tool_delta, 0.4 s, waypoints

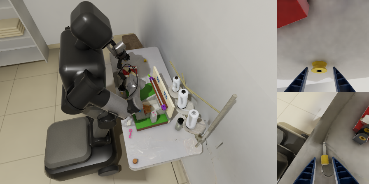R -132 1065 833, -42 79 45, 73 0 69, 29. L -124 1065 1174, 14 86 49, -96 0 27, 43. Camera 1085, 0 80 59, 100 0 0

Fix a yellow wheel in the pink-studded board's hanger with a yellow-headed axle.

R498501505500499500499 L501499507500500501500
